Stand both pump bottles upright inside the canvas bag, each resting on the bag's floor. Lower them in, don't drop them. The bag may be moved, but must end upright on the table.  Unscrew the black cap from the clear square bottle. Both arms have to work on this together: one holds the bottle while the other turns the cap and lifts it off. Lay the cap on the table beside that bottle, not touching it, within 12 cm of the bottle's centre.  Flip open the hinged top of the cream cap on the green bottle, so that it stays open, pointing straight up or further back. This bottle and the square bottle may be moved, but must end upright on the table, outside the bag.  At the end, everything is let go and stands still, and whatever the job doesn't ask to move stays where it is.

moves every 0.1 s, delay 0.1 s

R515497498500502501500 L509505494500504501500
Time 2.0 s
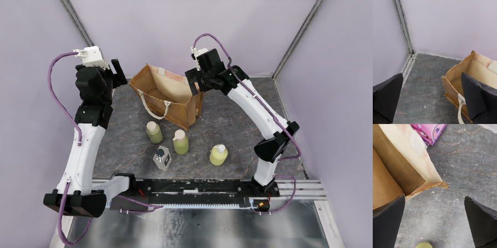C561 R510643380476565572592491538086 L416615375477506597597501523086

R529493495500504501500 L517509488500508502500
R539489493500505502500 L523511482500511503500
R548475492503506504500 L529506479499515503500
R549468490505506506500 L531502478497516503500
R546470488504505505500 L531506479494517504500
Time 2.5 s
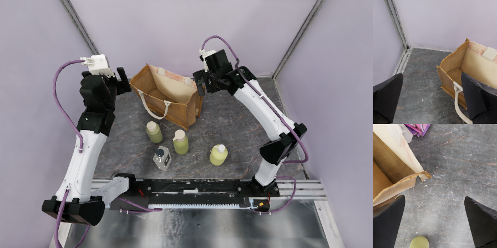C561 R521645379481568571594492533086 L421620371484509598599502515086

R544475489503504504500 L532513480490517504500
R544480490502504503500 L531516480488517504500
R543485490501504503500 L530515480488516504500
R544484488501504503500 L529511479488516503495
R544482488502503503500 L529505477489516503495
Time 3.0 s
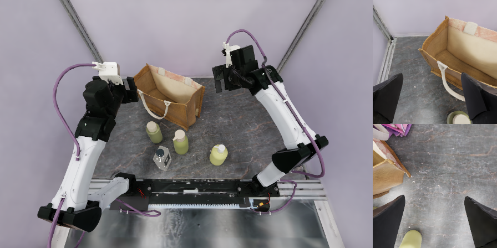C561 R539639377485566574597496524086 L431627365501523597600506498085

R542481487502503503500 L527500477491515502500
R543482487502503502500 L528501477490516503500
R542483487502503502500 L528504477490516503500
R541485487501502502500 L527505477490516503500
R527488489 L531509476489517503500
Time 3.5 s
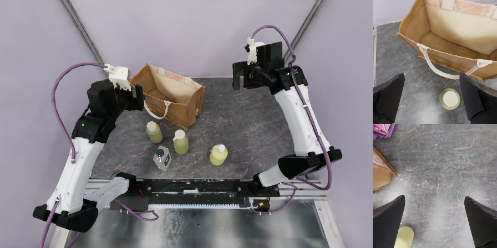C561 R557634375489565575599499515086 L441631357516537592598506481081

R512491491 L535513473487519503500
R499492493502496501500 L529508479490516502500
R496491495502496501500 L529509477490517502500
R497490495503497500500 L530509476490517502500
R498490496503498500500 L527505479493516502500
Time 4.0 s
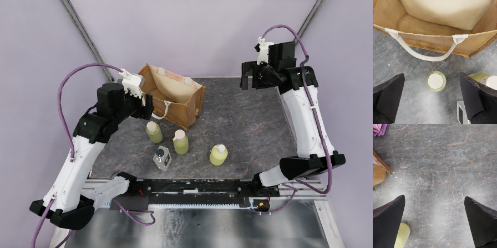C561 R563634373490566574599500514086 L451638349530551581593505463081

R499490496503499500500 L530508477493517501495
R499491497503499501500 L529511477493516501495
R499493498 L527509479494515500500
R499496500 L529516479494515501500
R499498502 L528524479494514501500
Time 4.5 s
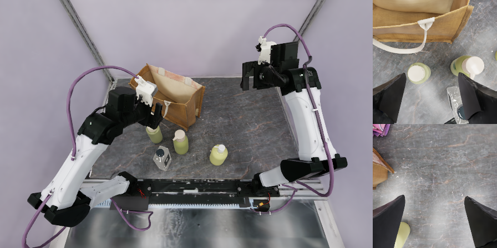C561 R562631372488565575599500515086 L461642341542559569584502447077

R500499502 L528527479495513501500
R500499502 L528528479497513500500
R500499502 L527523482500511497500
R500499502 L527519484502511495500
R500499502 L522508491503507495500
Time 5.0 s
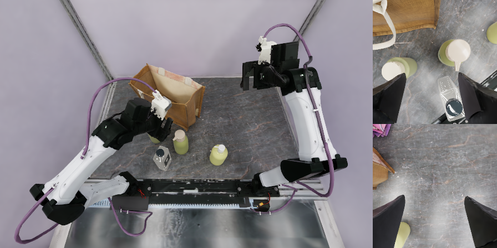C561 R562631372488564576599500516086 L470656332549567556574501433077

R500500502 L520504495504506494500
R500501502 L519502497504505494500
R500502502 L518506496504505495500
R500502502 L516505495504504495500
R500502502 L515501497504503495500
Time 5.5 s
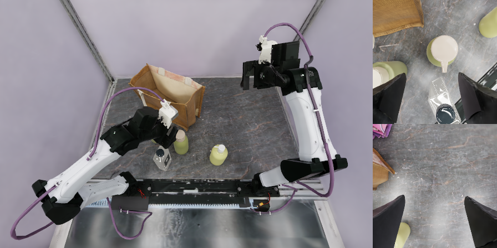C561 R562631372488564576599500516086 L475663328554567551569500427077

R500502502 L513498499504502495500
R500502502 L511496500504502495500
R500502502 L510497500504502496500
L510499499503502496500
L510498499503502496500
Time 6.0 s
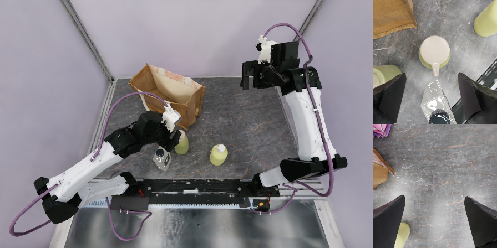C561 R562631372488564576599500516086 L478666326556566549566500425077

L508496501503501496500
L506494502503500496500
L505492502503500496500
L505493502503500497500
L504493502503500497500
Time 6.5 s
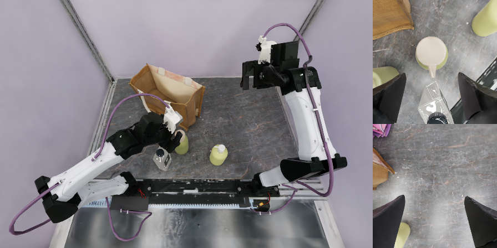C561 R562631372488564576599500516086 L479667326557566549565499424077

L504493502503500497500
L504493502503500497500
L502495501502500498500
L502498501
hold
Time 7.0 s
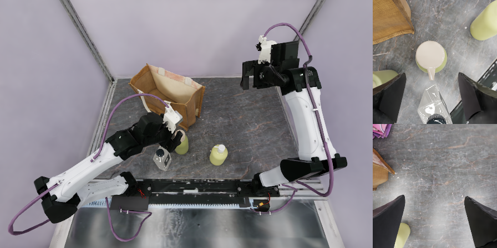C561 R562631372488564576599500516086 L480665326559563550565500424077

hold
hold
hold
L505512505
L510521511
L510520511
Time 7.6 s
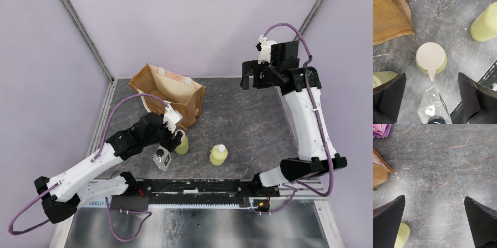C561 R562631372488564576599500516086 L481667327559563551565500424077

L512519513
L512513513
L513512513
L510511511501499499500
L508509510
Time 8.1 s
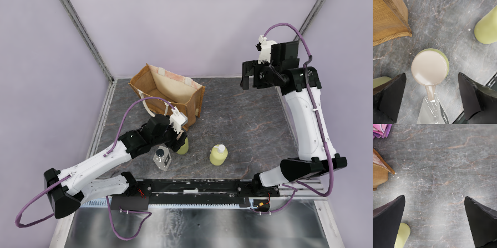C561 R562631372488564576599500516086 L484675330558564550565500424077

L507507509
L505507508
L504506507
L503506506
L504506506
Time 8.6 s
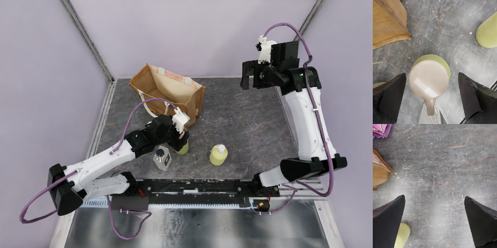C561 R562631372488564576599500516086 L487678332559563550565500424077

L504509506
L503508505
L501506504
L500502504
L500501504
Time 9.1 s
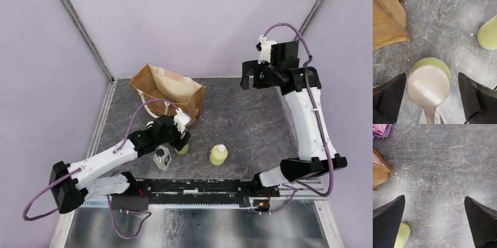C561 R562631372488564576599500516086 L488680333559563550565500424077

L500501503
L500502502500500500460
L499502502500500500460
L499501502500500500460
L500502500499500500460
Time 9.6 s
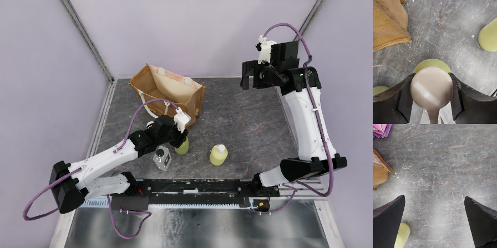C561 R562631372488564576599500516086 L488680333559563551566500425047

L500501500499500500460
L500501500499500500460
hold
hold
hold
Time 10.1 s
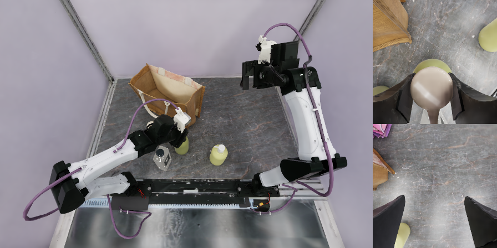C561 R562631372488564576599500516086 L488680334559563551566500425047

hold
L499487500
L499473500
L495449501500499500490
L492425501502497498490
L495428504505497495490
L496415507509496491490
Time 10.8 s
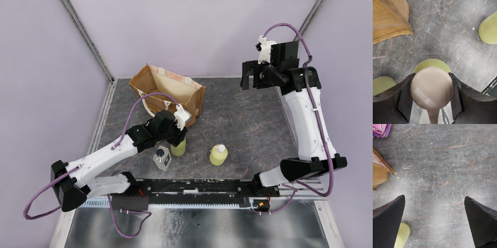C561 R562631372488564576599500516086 L486674332554569548566500425047

L492412508509494491490
L491426506508495493490
L488417509510493491490
L483416509511492491490
L483431507509493493490
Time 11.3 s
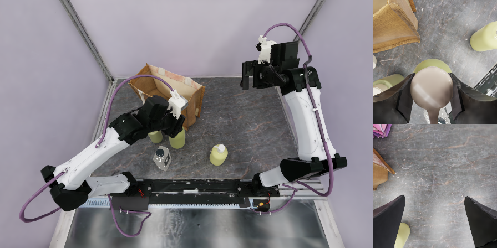C561 R562631372488564576599500516086 L484653334555566551569499427047

L478421509512491490490
L473418509513490489490
L477430507512492491490
L474421509515491489490
L472419509515491489490
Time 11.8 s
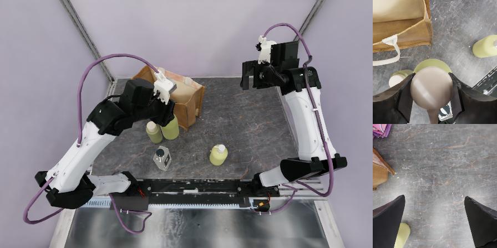C561 R562631372488564576599500516086 L476634337552561560576499435047

L476431506513493490490
L474429514515493489490
L472432517515494490490
L471438526514495491490
L472441533516495492490
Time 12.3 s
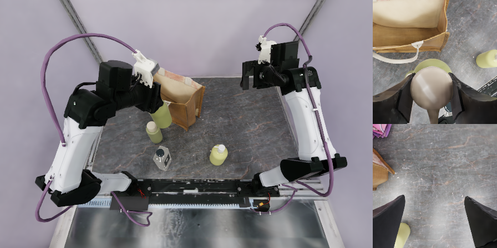C561 R562631372488564576599500516086 L466618344547556568584498445047

L478450530516499493490
L483456529515501494490
L486457531516502494490
L486457533517502494490
L491456525518502495490
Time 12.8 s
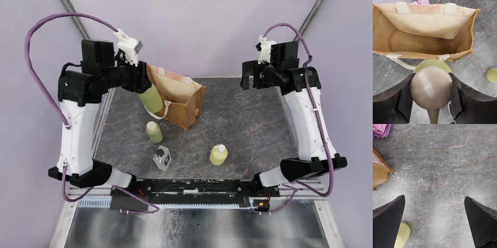C561 R562631372488564576599500516086 L455614360541554573589496454047

L493458527518503496490
L496458529519503496490
L497457531520503495490
L499464535519502496490
L504466534520503497490
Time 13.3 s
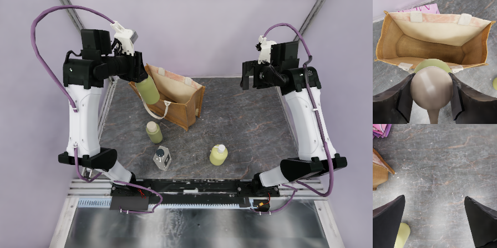C561 R562631372488564576599500516086 L450616373539555574590494457047

L508463532521504497490
L508458522521504497490
L506461521520503498490
L504465519518502499490
L503468520517502499490
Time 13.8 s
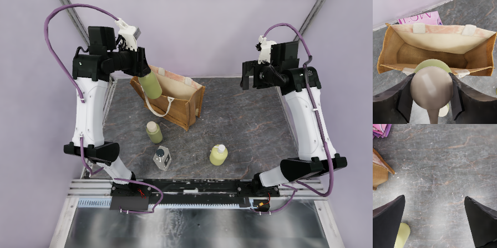C561 R562631372488564576599500516086 L451618381542552575589493455048

L503471519516501500490
L501474518514501500490
L500476515513500501490
L499478514512500501490
L498480513511499502490
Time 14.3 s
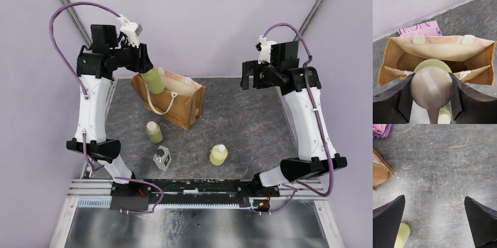C561 R562631372488564576599500516086 L454617386544548576588493453048

L497481512510499502490
L496481509510498502490
L495481505509498502490
L495481502509498502490
L494480501509498502490
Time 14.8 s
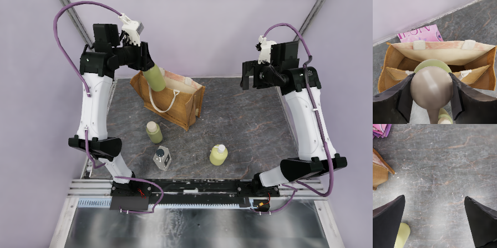C561 R562631372488564576599500516086 L454617389546546576587493452048

L494480501509498502490
L495481501509498502490
L495481501508498502490
L497481500508499501490
L498481499508500501490
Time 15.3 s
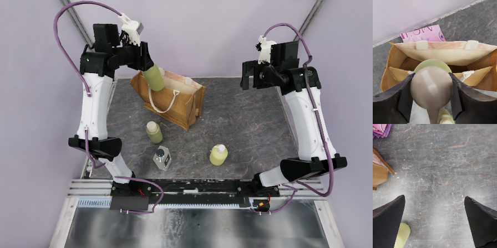C561 R562631372488564576599500516086 L453617390544546577588495453048

L499481498507500500490
L500482498507501500490
L501483497506501499490
L501483496505501498490
L502484496505501498490
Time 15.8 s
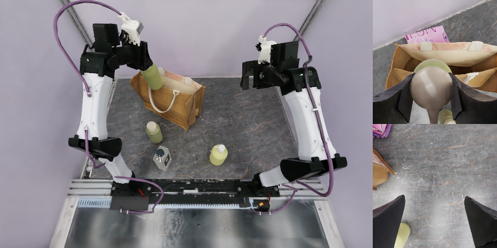C561 R562631372488564576599500516086 L452617391542545579589499454048

L502485496504501498490
L502486496504501498490
L502489497503501498490
L502495498
L502500499
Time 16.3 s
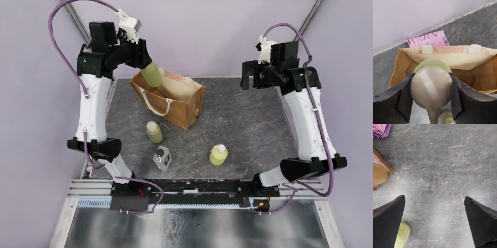C561 R562631372488564576599500516086 L452612390542541581589500454048

L502503501
L503504502
L502504502
L501504502
L501505502
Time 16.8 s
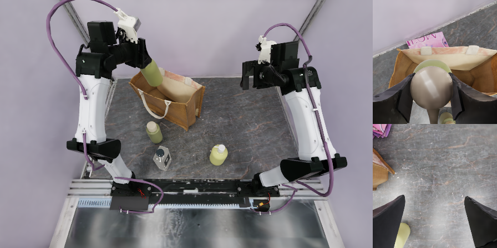C561 R562631372488564576599500516086 L453611389543540581588500453048

L500505502
L500505502
L500505503
L498518510495500502490
L497530518492500504490
L496543525490500505490
L496543523489501505490
L496549521488501506490
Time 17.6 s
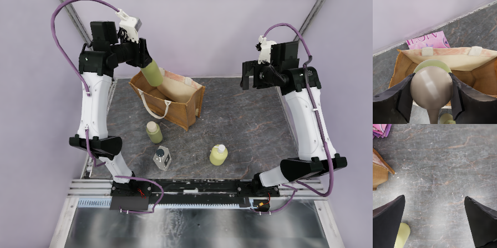C561 R562631372488564576599500516086 L452615394543543580589499453048

L497550520488502507490
L497552519488502507490
L498546515489502507490
L499549513490502506490
L501552511491502506490
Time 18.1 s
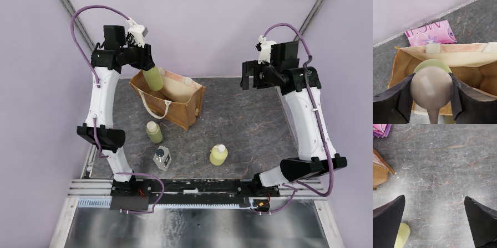C561 R562631372488564576599500516086 L451629402541552575588498453048

L502557511491501506490
L502547508493501505490
L503542508495501505490
L504542509497501505490
L505550510497501505490
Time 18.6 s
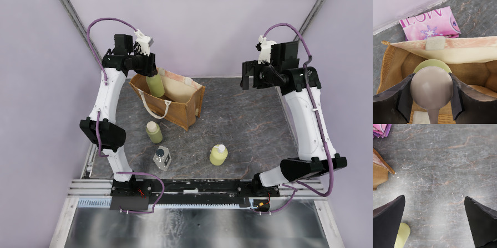C561 R562631372488564576599500516086 L452644406540559570588496452048

L504558507496500505490
L503557504496500505490
L503543501499500505490
L504538500501501504490
L505537499502501504490
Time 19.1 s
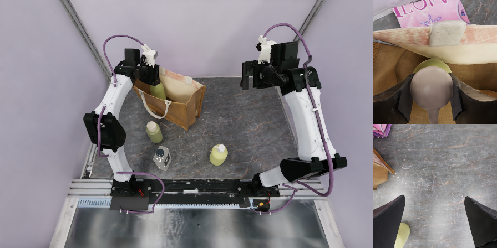C561 R562631372488564576599500516086 L452664409539563567588495453048

L505527497502501504490
L504520494501501504490
L504513494502501503490
L504514494502501503490
L503517491500501503490
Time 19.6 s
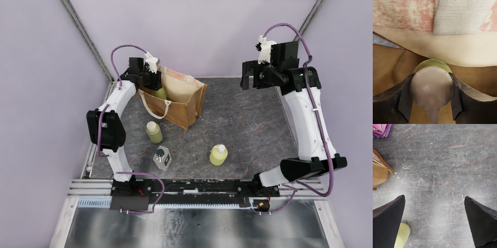C561 R562631372488564576599500516086 L452674411539562568588496453048

L503517489499501504490
L503516489499501504490
L503512489499501504490
L503509489498501504490
L502508487497501504490
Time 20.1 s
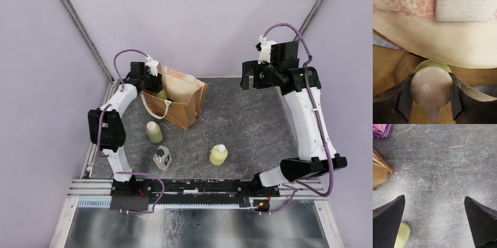C561 R562631372488564576599500516086 L453678412539560570588497453048

L502508486496501504490
L502508486496501504490
L502509486496501504490
L502508487496501504519
L501508488496501503519
L499507491496500502518
